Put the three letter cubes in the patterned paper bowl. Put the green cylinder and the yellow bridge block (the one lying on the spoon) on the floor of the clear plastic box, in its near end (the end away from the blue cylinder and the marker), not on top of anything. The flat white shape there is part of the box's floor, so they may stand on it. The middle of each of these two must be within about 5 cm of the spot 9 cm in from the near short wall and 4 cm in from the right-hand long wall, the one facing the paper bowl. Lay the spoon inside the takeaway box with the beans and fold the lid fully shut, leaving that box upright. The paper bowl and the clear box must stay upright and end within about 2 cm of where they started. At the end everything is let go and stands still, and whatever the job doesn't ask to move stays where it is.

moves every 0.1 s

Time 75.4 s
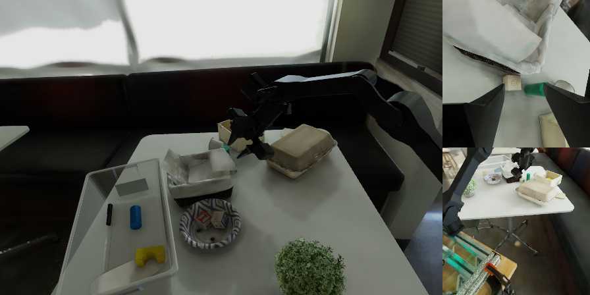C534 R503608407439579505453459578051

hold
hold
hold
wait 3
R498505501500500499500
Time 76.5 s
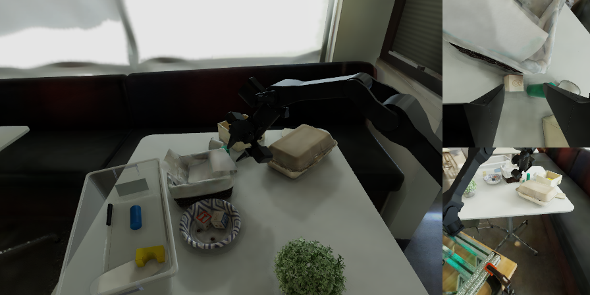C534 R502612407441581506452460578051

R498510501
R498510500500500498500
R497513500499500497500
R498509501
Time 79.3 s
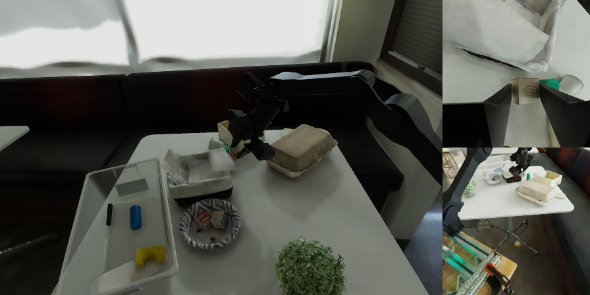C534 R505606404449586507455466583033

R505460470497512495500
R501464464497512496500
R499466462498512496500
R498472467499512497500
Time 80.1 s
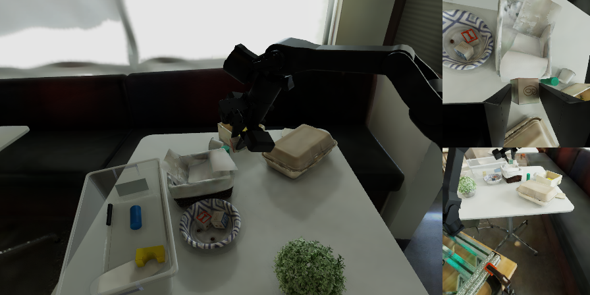C534 R504587385460590517474472592033

hold
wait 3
R499501498500501500500
R495506494500504500500
R488512487500507499500
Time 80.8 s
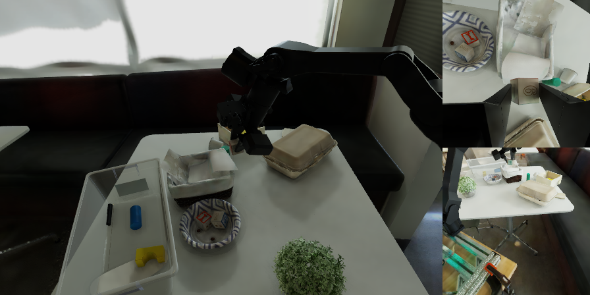C534 R503588383461590518477472593033

R483517480500509499500
R480521473500511499500
R478524468501514499500
R478525464502515500500
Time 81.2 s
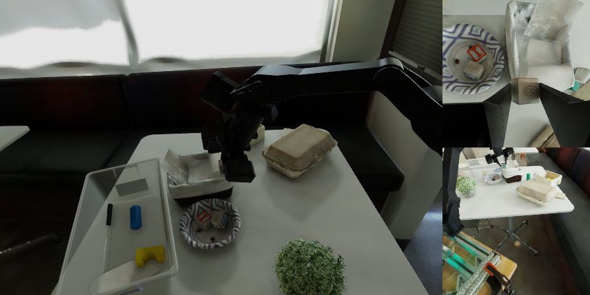C534 R496595373465591524489471595033

R480526461502515502500
R481525459502515503500
R483523459503515504500
R487520461503514505500
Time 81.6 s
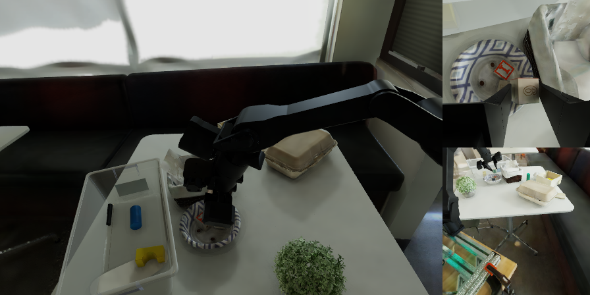C534 R487606355469588537512465593033

R491518465503512506500
R494515470503510505500
R496511478502508504500
R498506487501505503500
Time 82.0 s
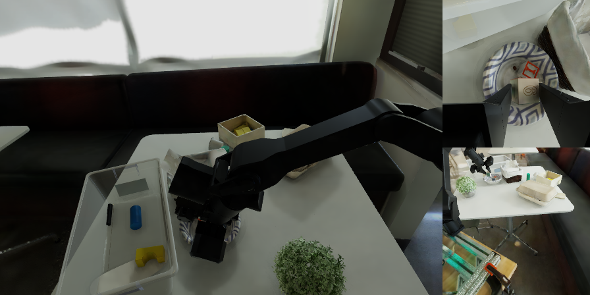C534 R485611344468584544526463589033

R500502496
hold
hold
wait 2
R500506501
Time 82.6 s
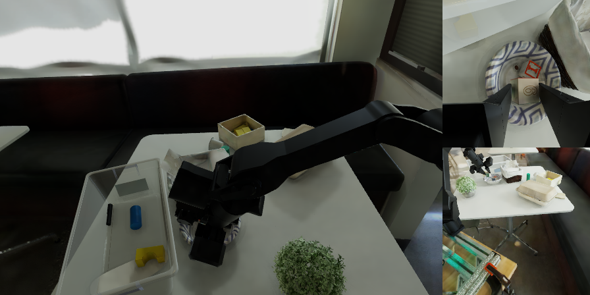C534 R485612343468583545528463589033

R499512501
R500512502
R500508501
R500506501
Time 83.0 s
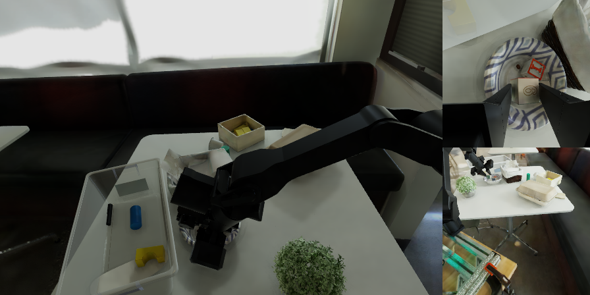C534 R485616344468583545528463589033

R499504501
R500503500
R500502500500500500514
R500502500500500500510
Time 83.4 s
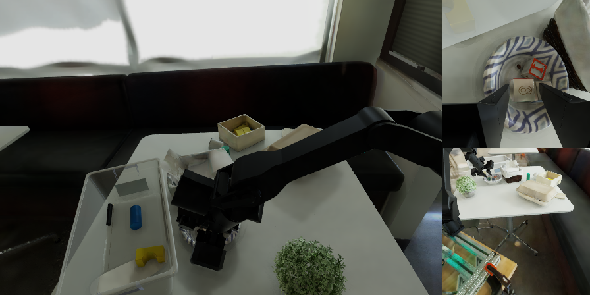C534 R485617344468583545528463589043

hold
R500500500500500499495
hold
hold
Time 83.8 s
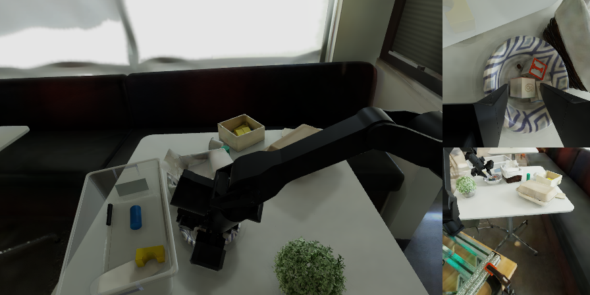C534 R485617344468584545528463589042

hold
hold
R501495499
R501489498
R504481506497499502500
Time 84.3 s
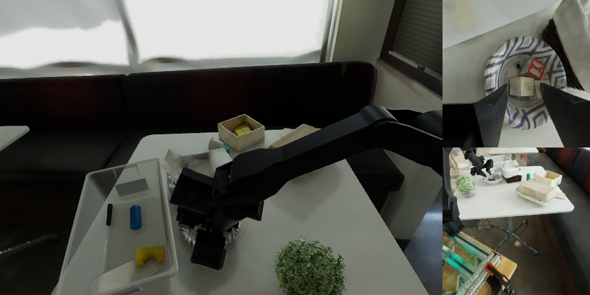C534 R485614344468584545527463589042

R506475514493499503500
R511471525492500504500
R513468530492499504500
R514467534493499505500
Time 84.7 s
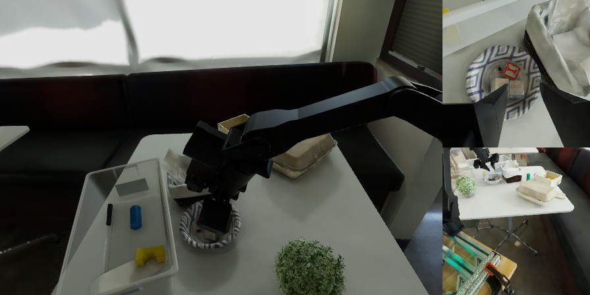C534 R489604352465586537529473592042

R514467535493498505500
R514467534494498505500
R514466534494498506500
R515467535495499507500
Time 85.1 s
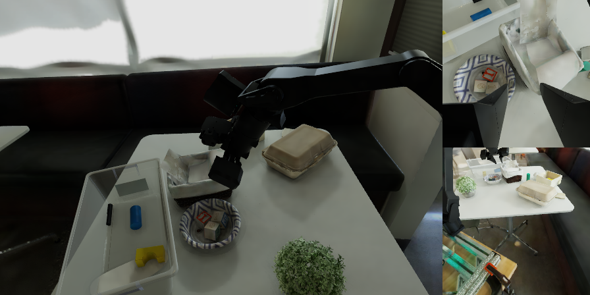C534 R495590368457586526529486595042

R515468535496498507500
R515468535497498508500
R515468535497498508500
R512472531498498508500
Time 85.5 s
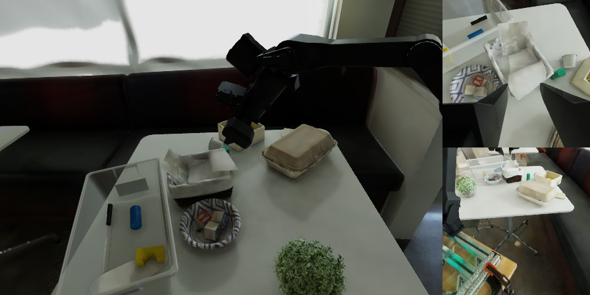C534 R499579381448583521528493596042

R510475526499498509500
R505487514499499505500
R502495504
hold
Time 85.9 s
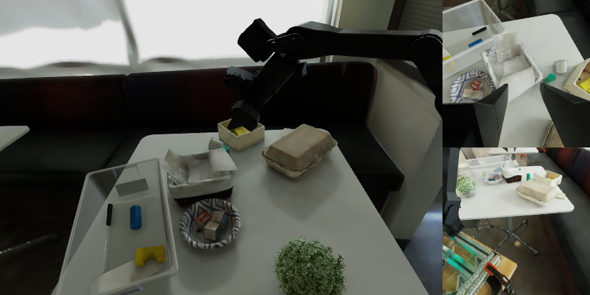C534 R502573387442579519527497596042

hold
hold
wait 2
R497508510500499501500
R491529535500499503500
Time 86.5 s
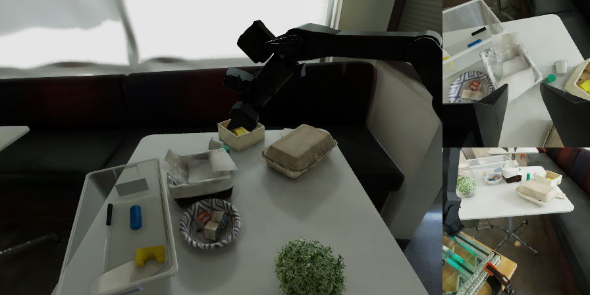C534 R501575391441578519527497596042

R490555562500499506500
R495573575501498507500
R503570569502498507500
R505549545501499505500
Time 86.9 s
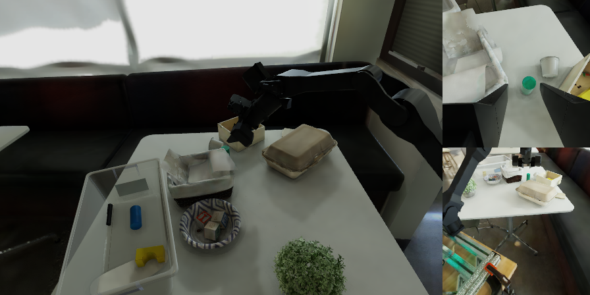C534 R500602417434573518526499597042

R503520518
R499502503
R498498499
hold
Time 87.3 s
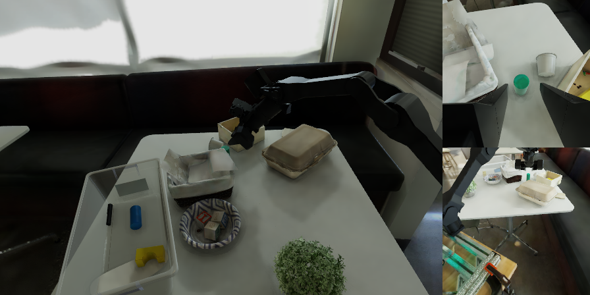C534 R500605419433572518525500597042

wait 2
R496505500
R494510502
R492513503
R492513503
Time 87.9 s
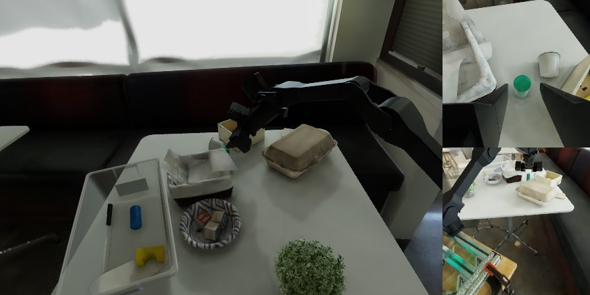C534 R498609420432572518525500597042

R492512503
R492513503
R494510502
R496507501
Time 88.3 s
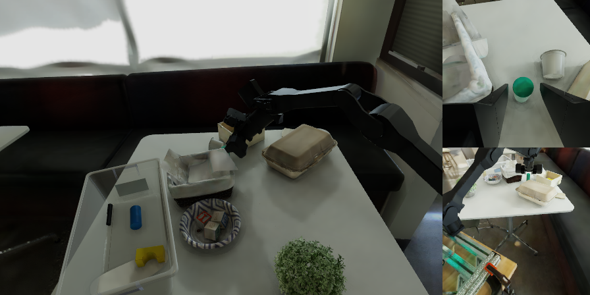C534 R496613420433572518525500597042

R498504501
R499501501
R500501501500500500495
R500501501500500500495
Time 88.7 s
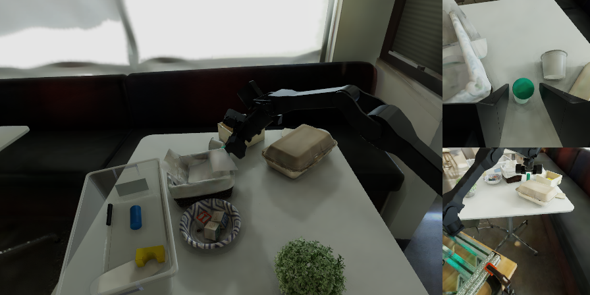C534 R495614421432572518525500597037

R500500500501500500495
R499500499500500500495
R500500501500500500495
R500500501500500500495
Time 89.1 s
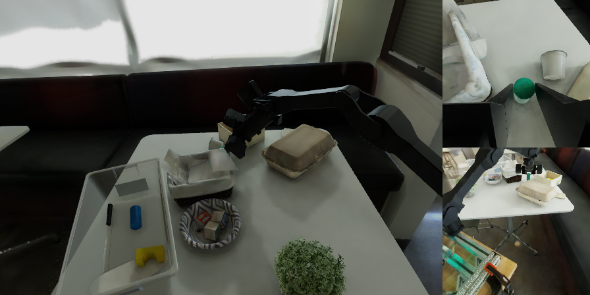C534 R495614421432572518525499597028

R500500500500500500495
R500500500500500500495
R500501500500500500495
R500502499500500500495
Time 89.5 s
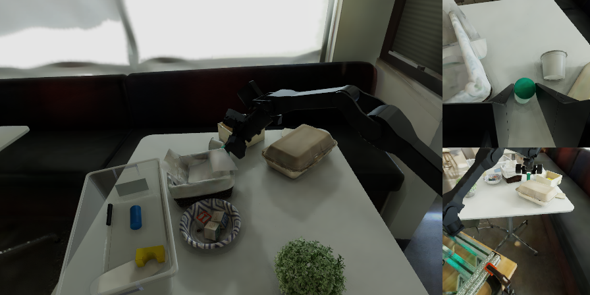C534 R495614421432571518525499597026

R500501500500500500495
R503495499500500500508
R506489498
R512481496
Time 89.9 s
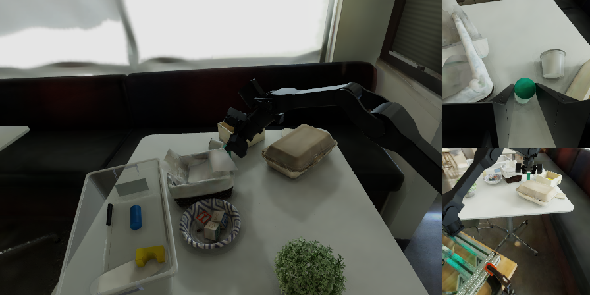C534 R497612420433572518525500597026

R515473495
R517464491503496499500
R516458486507493498500
R506456477508490498500
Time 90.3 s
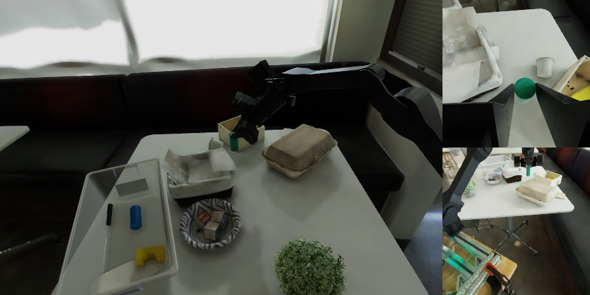C534 R503599417433572517521496598026

R497458470507490498500
R489461466506490499500
R485462465506489500500
R485469469506490498500
